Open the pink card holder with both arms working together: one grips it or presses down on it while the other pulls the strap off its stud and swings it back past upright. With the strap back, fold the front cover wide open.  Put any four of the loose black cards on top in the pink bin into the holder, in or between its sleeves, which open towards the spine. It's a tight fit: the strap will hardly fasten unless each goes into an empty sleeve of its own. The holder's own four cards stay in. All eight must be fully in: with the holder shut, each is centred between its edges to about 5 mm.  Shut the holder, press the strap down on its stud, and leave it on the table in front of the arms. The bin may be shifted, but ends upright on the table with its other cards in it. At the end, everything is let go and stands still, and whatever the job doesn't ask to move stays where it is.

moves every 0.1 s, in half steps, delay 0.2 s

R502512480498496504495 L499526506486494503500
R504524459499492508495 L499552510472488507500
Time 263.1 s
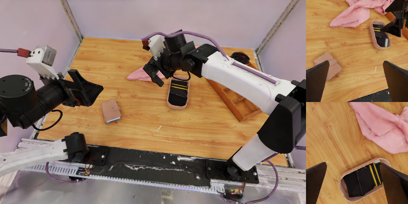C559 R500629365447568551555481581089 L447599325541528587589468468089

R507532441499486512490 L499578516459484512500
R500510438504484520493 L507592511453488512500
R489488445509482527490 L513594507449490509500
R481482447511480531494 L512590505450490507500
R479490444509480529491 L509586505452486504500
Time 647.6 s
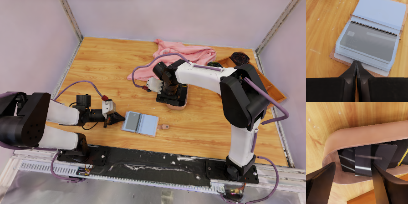C559 R523670355501598519522481596059 L462674330593532519519503402000

R500514500494498501500 L491518493491496507500
R502512502494498501493 L491518493491496507500
R502512504494498501493 L491518493491496507500
R503510508494498501485 L491518493491496507500
R503510508494498501490 L491518493491496507500
R505510510494498501485 L491518493491496507500
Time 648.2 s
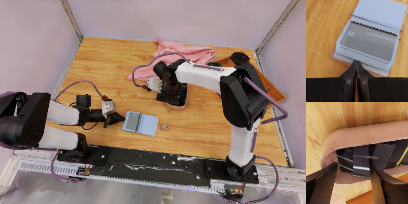C559 R523670356501598520522481596051 L462674330593532519519503402000

R503510508492496499491 L491518493491496507500
R505510510494496499487 L491518493491496507500
R503512508492498499492 L491518493491496507500
R502512504494498501495 L491518493491496507500
R502512500494498501500 L491518493491496507500
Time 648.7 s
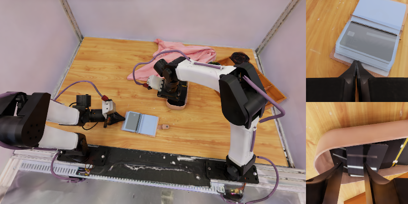C559 R523670358501598519522481596030 L462674330593532519519503402000

R502512500 L491518493491496507500
R502512500 L491518493491496507500
R502512500 L491518493491496507500
R502512500 L491518493491496507500
R502512500 L491518493491496507500
R502512500 L491518493491496507500
R502512500 L491518493491496507500
R502512500 L491518493491496507500
R502512500 L491518493491496507500
R502512500 L491518493491496507500
R502512500 L491518493491496507500
R502512500 L491518493491496507500
R502512500 L491518493491496507500
R502512500 L491518493491496507500
R502512500 L491518493493496507500
R502512500 L491518493491496507500
R502512500 L491518493491496507500
R502512500 L491518493491496507500
R502512500 L491518493491496507500
R502512500494498501491 L491518493491496507500
R502512500494498501491 L491518493491496507500
R502512498494498501493 L491518493491496507500
R499514494494498501500 L491518493491496507500
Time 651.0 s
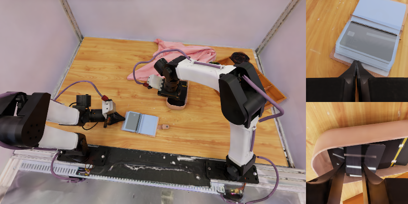C559 R524670359501598519521481596022 L462674330593532519519503402000

R499514494494498501500 L491518493491496507500
R499514494494498501500 L491518493491496507500
R499514494494498501500 L491518493491496507500
R499512494 L491518493491496507500
R499512494494498501507 L491518493491496507500
R499512494494498501507 L491518493491496507500
R499512494494500501506 L491518493491496507500
R500512498 L491518493491496507500
R502512500 L491518493491496507500
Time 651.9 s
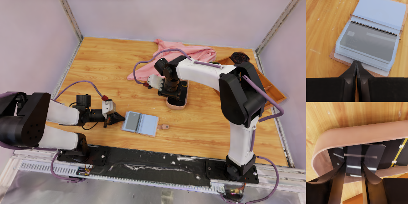C559 R523670358500598518521482596027 L462674330593532519519503402000

R502512500 L491518493491496507500
R502512500 L491518493491496507500
R500512500 L491518493493496507500
R500512500 L491518493491496507500
R500512500 L491518493491496507500
R502512500 L491518493491496507500
R502512500 L491518493491496507500
R500512500 L491518493491496507500
R502512498 L491518493491496507500
R502512500498500498494 L491518493491496507500
R502512500498500498494 L491518493491496507500
R500512500498500498495 L491518493491496507500
R500512498 L491518493491496507500
R500512498 L491518493493496507500
R500512498 L491518493491496507500
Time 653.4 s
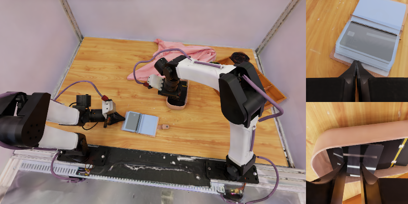C559 R523670359501598518521482596022 L462674330593532519519503402000

R500512498 L491518493491496507500
R500512498 L491518493491496507500
R500512498498500500507 L491518493491496507500
R500512498498500500507 L491518493491496507500
R500512498498500500505 L491518493491496507500
R502512498 L491518493491496507500
R502512498 L491518493493496507500
R502512498 L491518493491496507500
R502512498 L491518493493496507500
R502512498 L491518493491496507500
R502512498 L491518493491496507500
R502512498 L491518493491496507500
R502512498 L491518493491496507500
R502512498 L491518493491496507500
R502512498 L491518493491496507500
R502512498 L491518493491496507500
R502512502 L491518493491496507500
R503512506 L491518493491496507500
R503512508 L491518493491496507500
R503512512 L491518493491496507500
R503512512 L491518493491496507500
R503512510 L491518493491496507500
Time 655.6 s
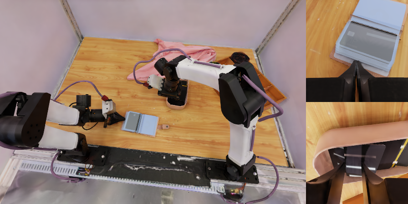C559 R523670358500598517521483596028 L462674330593532519519503402000

R505512508 L491518493491496507500
R505512508 L491518493491496507500
R505512508 L491518493491496507500
R505512508 L491518493491496507500
R505512508 L491518493491496507500
R505512508 L491518493491496507500
R505512508506500497500 L491518493491496507500
R505514508514500495500 L491518493491496507500
R505514508522500494500 L491518493491496507500
R505516508530502493500 L491518493491496507500
R505516510532502493500 L491518493491496507500
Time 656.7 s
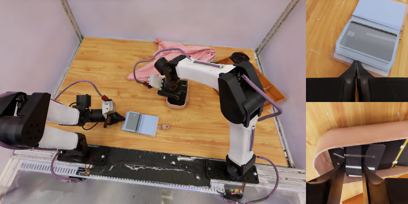C559 R523670359501598520520480596028 L462674330593532519519503402000

R505514510532504493500 L491518493491496507500
R505514508532506493500 L491518493491496507500
R505512508530508495500 L491518493491496507500
R505510508524508498500 L491518493491496507500
R505508508516508501500 L491518493491496507500
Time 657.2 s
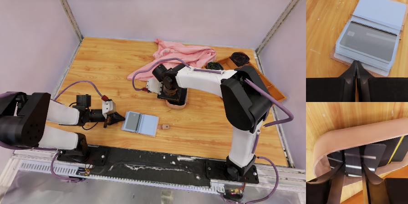C559 R524671359505593536516464592028 L462674330593532519519503402000

R505508506508508501500 L491518493491496507500
R504508502504508502500 L491518493491496507500
R504508500504508502500 L491518493491496507500
R504508500504508502500 L491518493491496507500
R504508500504506502500 L491518493491496507500
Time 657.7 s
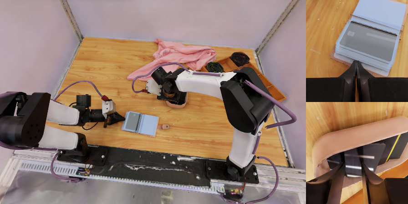C559 R524671360506591541517459590028 L462674330593532519519503402000

R504508500504506502500 L491518493491496507500
R504508504502506502500 L491518493493496507500
R507508507502506502500 L491518493491496507500
R507506513502506502508 L491518493491496507500
R510504519502506502508 L491518493491496507500
R510502523502506502514 L491518493491496507500
R509500527502504502509 L491518493491496507500
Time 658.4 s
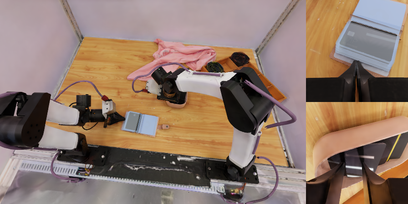C559 R524671361506591541517459589035 L462674330593532519519503402000

R508496525502504500515 L491518493491496507500
R506494524502502500509 L491518493491496507500
R506494522502502500514 L491518493491496507500
R506494518500502500508 L491518493491496507500
R505496516494502501506 L491518493491496507500
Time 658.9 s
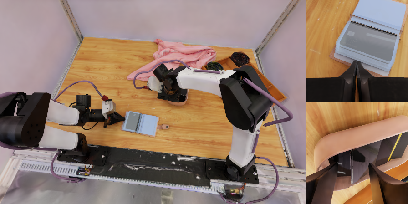C559 R525671364506591541519459589053 L462674330593532519519503402000

R503500512486500501500 L491518493491496507500
R503502512482500504500 L491518493491496507500
R505502510480500504500 L491518493491496507500
R504502504486500501500 L491518493493496507500
R504500500490500501500 L491518493491496507500
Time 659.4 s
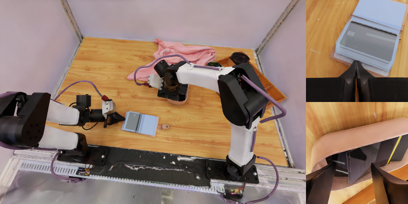C559 R525671366504594534521466592059 L462674330593532519519503402000

R504498500 L491518493491496507500
R504498500 L491518493491496507500
R504498500 L491518493491496507500
R504498500 L491518493491496507500
R504498500 L491518493491496507500
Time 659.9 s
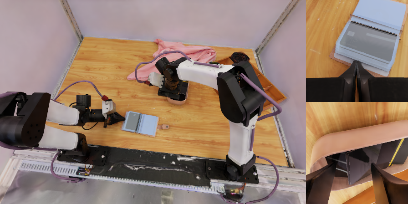C559 R525672367502595530521470593059 L462674330593532519519503402000

R504498500 L491518493493496507500
R504498500 L491518493491496507500
R504498500 L491518493491496507500
R504498500 L491518493491496507500
R504498500 L491518493491496507500
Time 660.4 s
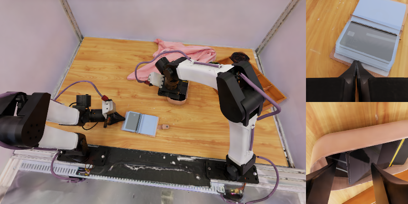C559 R525672366503596529521471593059 L462674330593532519519503402000

R504498500 L491518493491496507500
R504498500 L491518493491496507500
R504498500 L491518493493496507500
R504498500 L491518493491496507500
L491518493491496507500
L491518493491496507500
R500488500498500498500 L491518493491496507500
R498480500494500501500 L491518493491496507500
R498466502490502501500 L491518493491496507500
R495458507488504505500 L491518493491496507500
R493460513488504505500 L491518493491496507500
R497470514488506505500 L491518493491496507500
R497486512488504503500 L491518493491496507500
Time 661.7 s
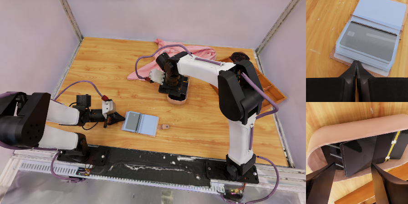C559 R526666368504597525523475594059 L462674330593532519519503402000

R499498508490502503500 L491518493491496507500
R497500506494500503500 L491518493493496507500
R492500505 L491518493491496507500
R487500507 L491518493491496507500
R485498507501498506500 L491518493491496507500
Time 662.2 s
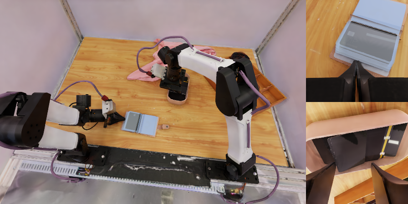C559 R528666370505598519525480595059 L462674330593532519519503402000

R485496507503498506500 L491518493491496507500
R485494507503498506500 L491518493491496507500
R485492507503498506500 L491518493491496507500
R485492507503498506500 L491518493491496507500
R485492507503498506500 L491518493491496507500
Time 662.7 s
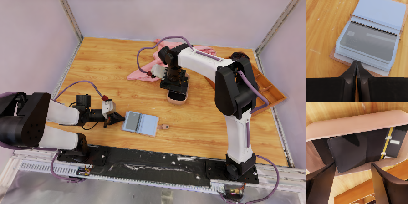C559 R528666370505598519525481595059 L462674330593532519519503402000

R486494505 L491518493491496507500
R490496503 L491518493491496507500
R494500501 L491518493491496507500
R496500502 L491518493493496507500
L491518493491496507500
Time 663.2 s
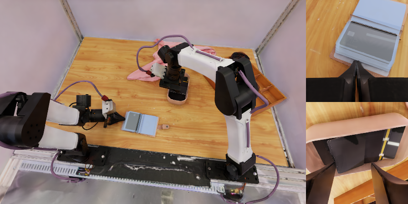C559 R527666371503598519525481595059 L462674330593532519519503402000

L491518493491496507500
R498500496 L491518493491496507500
R495502492 L491518493491496507500
R497508492 L491518493491496507500
R499514494 L491518493491496507500
R502516498 L491518493491496507500
R504514502 L491518493491496507500
R505512506 L491518493491496507500
R507514509 L491518493491496507500
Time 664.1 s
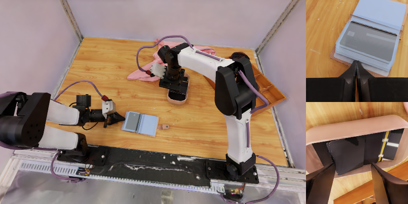C559 R526666372502598520525480595059 L462674330593532519519503402000

R505506510 L491518493491496507500
R501492508 L491518493491496507500
R503488510 L491518493491496507500
R505488508 L491518493491496507500
R508496501 L491518493491496507500
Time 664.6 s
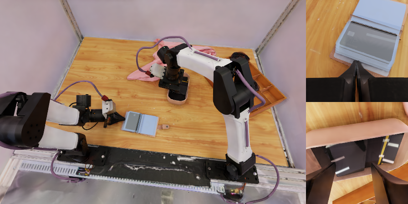C559 R525667373502598520525480595059 L462674330593532519519503402000

R510498497 L491518493491496507500
R510502495 L491518493491496507500
R508502495 L491518493491496507500
R508502495 L491518493491496507500
R508502495 L491518493491496507500
R506500497 L491518493491496507500
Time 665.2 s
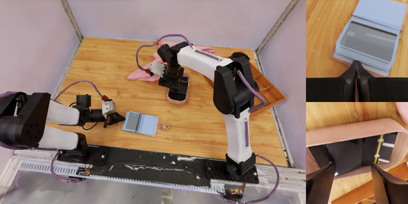C559 R526666373501598520525480595059 L462674330593532519519503402000

L491518493491496507500
L491518493491496507500
L491518493491496507500
L491518493493496507500
L491518493491496507500
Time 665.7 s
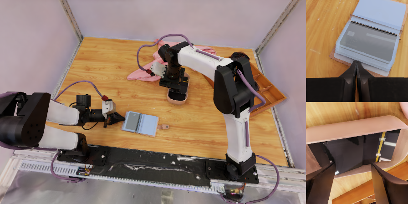C559 R527666373502598519525481595059 L462674330593532519519503402000

R495500488 L491518493491496507500
R494500476 L491518493491496507500
R494510476 L491518493491496507500
R498518478 L491518493491496507500
R493510487 L491518493491496507500
R490502497504500504500 L491518493491496507500
R490496505506502503500 L491518493491496507500
R493494509504502504500 L491518493491496507500
R495494514504502504500 L491518493491496507500
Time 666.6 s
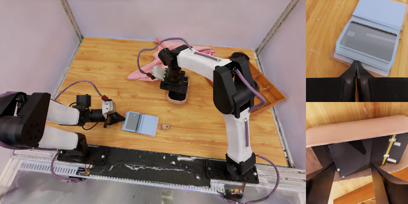C559 R528669371504599517524483595059 L462674330593532519519503402000

R496494520504502504500 L491518493491496507500
R493492517 L491518493491496507500
R497494508 L491518493491496507500
R500490500 L491518493491496507500
R502486498 L491518493491496507500
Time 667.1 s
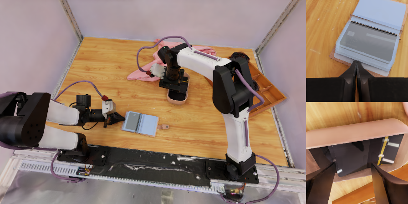C559 R526668373502598519525481595059 L462674330593532519519503402000

R502488500 L491518493491496507500
R502490504 L491518493491496507500
R502494502 L491518493491496507500
L491518493491494507500
L491518493491496507500
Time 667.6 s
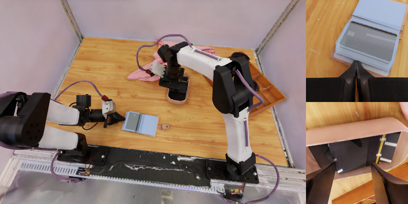C559 R526666374502598519525481595059 L462674330593532519519503402000

L491518493491496507500
L491518493493496509500
L491518493491496507500
L491518493491496507500
L491518493491496507500
R500506500 L491518493491496507500
R500512500 L491518493491496507500
R500516500 L491518493491496507500
R500520500 L491518493491496507500
R500522500 L491518493491496507500
R500524500 L491518493491496507500
R502522500 L491518493491496507500
R502522498 L491518493491496507500
R502520498 L491518493491496507500
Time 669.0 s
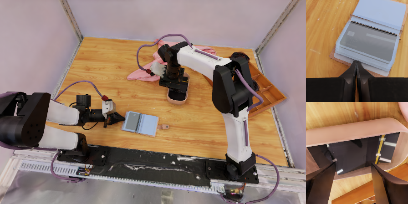C559 R526667374502598519525481595059 L462674330593532519519503402000

R502518498 L491518493491496507500
R502518498 L491518493491496507500
R502518498 L491518493491496507500
R502516498 L491518493491496507500
R502510500 L491518493491496507500
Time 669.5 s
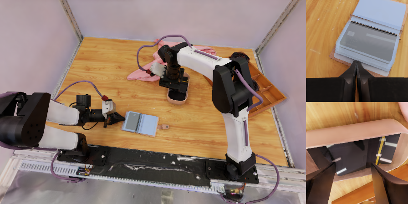C559 R526668374502598519525481595059 L462674330593532519519503402000

L491518493491496507500
L491518493491496507500
L491518493491496507500
R500500502502500500488 L491518493491496507500
R500500500502500500488 L491518493491496507500
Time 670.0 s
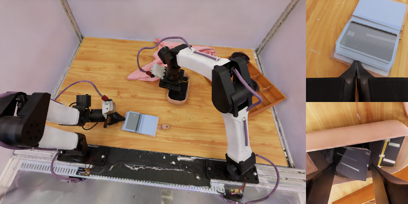C559 R527670373502598518525482595059 L462674330593532519519503402000

R500500502502500500490 L491518493491496507500
R500500502502500500495 L491518493491496507500
R500500502502500500495 L491518493491496507500
R500498502502500500495 L491518493491496507500
R500498502502500500505 L491518493491496507500
L491518493491496507500
L491518493491496507500
L491518493491496507500
L491518493491496507500
L491518493491496507500
L491518493491496507500
L491518493491496507500
R500490502 L491518493491496507500
R500482502 L491518493491496507500
R500472502 L491518493493496507500
R500460504 L491518493491496507500
R500460504 L491518493491496507500
R500460504 L491518493491496507500
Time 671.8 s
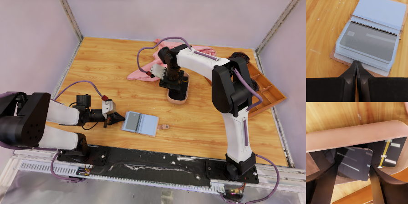C559 R527670373502598518525482595052 L462674330593532519519503402000

R498464502 L491518493491496507500
R500468500 L491518493491496507500
R500468500 L491518493491496507500
R498468500 L491518493491496507500
R498472500 L491518493491496507500
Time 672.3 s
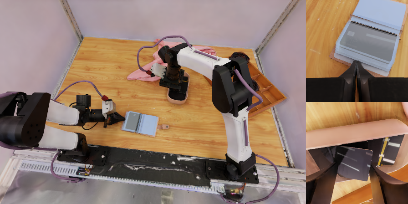C559 R527668373502598518525482595052 L462674330593532519519503402000

R500478500 L491518493491496507500
R500486498 L491518493493496507500
R500488498 L491518493491496507500
R498488502 L491518493491496507500
R498488504 L491518493491496507500
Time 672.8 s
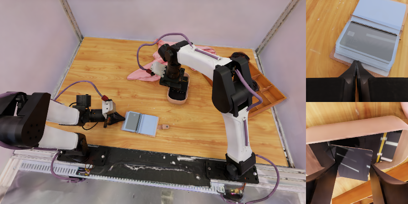C559 R527666373503599517525483595052 L462674330593532519519503402000

R498490504 L491518493491496507500
R498490504 L491518493491496507500
R498494504 L491518493491496507500
L491518493491496507500
L491518493491496507500
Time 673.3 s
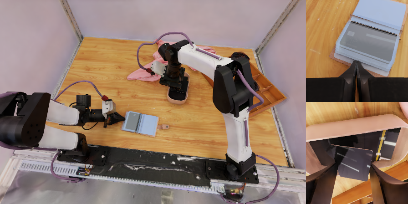C559 R527665373502598518525482595052 L462674330593532519519503402000

L491518493491496507500
L491518493491494507500
R489496491498516504500 L491518493493496507500
R478488480497530506500 L491518493491496507500
R465484465493544509500 L491518493493496509500
R455488452489552511500 L491518493491496507500
R446500435485556509500 L491518493491496507500
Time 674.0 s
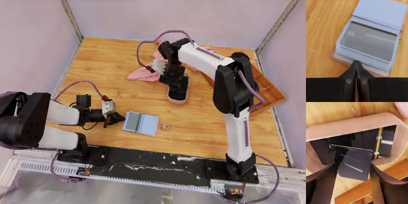C559 R525662374501598520534481592052 L462674330593532519519503402000

R443512425481558510500 L491518493491496507500
R438520419479562510500 L491518493491496507500
R436524417479562512500 L491518493491496507500
R432528418479564510500 L491518493491496507500
R430532416479564510500 L491518493493496507500
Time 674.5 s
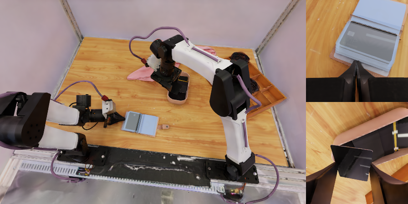C559 R515658364499599517561487578052 L462674330593532519519503402000

R428534414479564510500 L491518493491496507500
R426536414479564510500 L491518493491496507500
R448536434482548506500 L491518493491496507500
R452540434482548506500 L491518493493496507500
R450544432480552506500 L491518493491496507500
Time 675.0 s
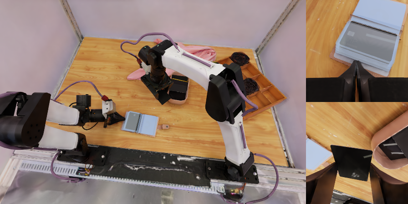C559 R502658352495599513583497556052 L462674330593532519519503402000

R443550425480558506500 L491518493491496507500
R430550420481560510500 L491518493491496507500
R431552422483560510500 L491518493491496507500
R436550432483560512500 L491518493491496507500
R453540452487548509500 L491518493491496507500
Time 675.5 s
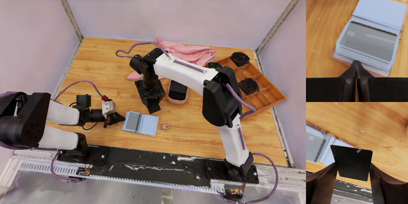C559 R492662341493599508595504531052 L462674330593532519519503402000

R460534461489546509500 L491518493493496507500
R465532467491542507500 L491518493491496507500
R467532465491538507500 L491518493491496507500
R473526466493530507500 L491518493491496507500
R477526470493528507500 L491518493491496507500
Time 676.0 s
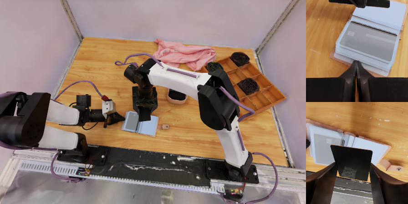C559 R485666334490599505599509506052 L462674330593532519519503402000

R482522476492526505500 L491518493491496507500
R482520478494524505500 L491518493491496507500
R482520478494524505500 L491518493491496507500
R486524473492522505500 L491518493491496507500
R488524475492522505500 L491518493491496507500
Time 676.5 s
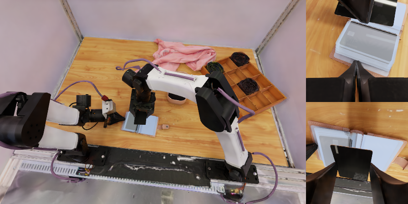C559 R481669332488599505599512492052 L462674330593532519519503402000

R490518479494516505500 L491518493491496507500
R492514483494512503500 L491518493491496507500
R495510484496506502500 L491518493491496507500
R497510484496504500500 L491518493491496507500
R499510486 L491518493493496507500
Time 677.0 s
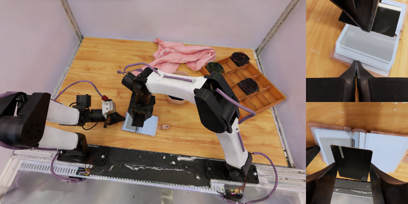C559 R480670330487599505598514484052 L462674330593532519519503402000

R499510484 L491518493491496507500
R501510486 L491518493491496507500
R501508490 L491518493491496507500
R502504496 L491518493491496507500
L491518493491496507500
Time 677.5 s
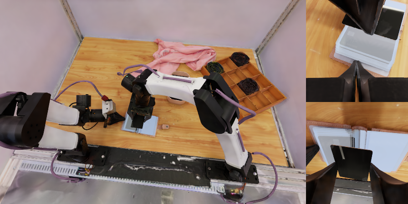C559 R480672328487599504598513483052 L462674330593532519519503402000

L491518493493496507500
L491518493491496507500
L491518493491494507500
R498506500500500502500 L491518493491494507500
R494510501500500504500 L491518493491496507500
R492512501501500506500 L491518493493496509500
R492512503 L491518493493496509500
R494512505 L491518493491496507500
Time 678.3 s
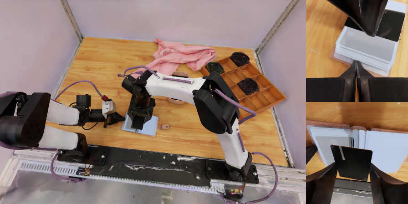C559 R479673328486599503597514483052 L462674330593532519519503402000

R494510505 L491518493491496507500
R496510504 L491518493491496507500
R496508504 L491518493491496507500
R498508502 L491518493491496507500
R500506502 L491518493491496507500
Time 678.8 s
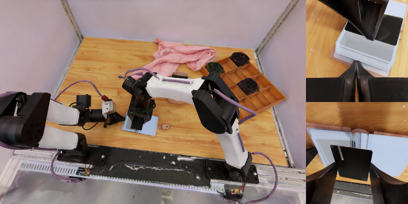C559 R479674328484599504597516483052 L462674330593532519519503402000

R500506502 L491518493491496507500
R500506502 L491518493491496507500
R500506502 L491518493491496507500
R500506502 L491518493491494507500
R500506502 L491518493493496507500
R500506502 L491518493491496507500
R500506502 L491518493493496509500
R502506500 L491518493491496507500
R502506500 L491518493491494507500
R500506500 L491518493491496507500
R502506500 L491518493491496507500
R502506498 L491518493493496509500
R502506500 L491518493491496507500
R502506498 L491518493491494507500
R502506500 L491518493491496507500
R502506498 L491518493491496507500
R502506500 L491518493493496509500
R502504498 L491518493491496507500
R502504500 L491518493491496507500
L491518493491496507500
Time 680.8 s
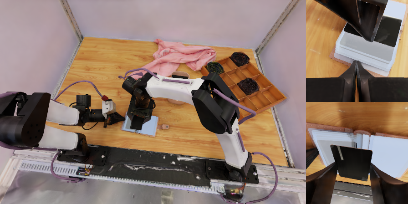C559 R478675328484599504597517483052 L462674330593532519519503402000

L491518493491494507500
L491518493491496507500
L491518493491496507500
L491518493493496509500
R504502498 L491518493491496507500
R506504497 L491518493491494507500
R506504497 L491518493491494507500
L491518493491496507500
L491518493493496509500
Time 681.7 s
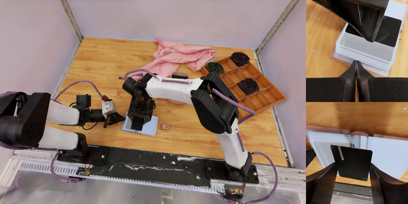C559 R479676328484599503597516483052 L462674330593532519519503402000

L491518493493496509500
R502496500 L491518493491494507500
R502496500 L491518493491494507500
R502496500 L491518493491496507500
R502496500 L491518493493496509500
R502496500 L491518493493496509500
R502496500 L491518493491494507500
R502496500 L491518493491494507500
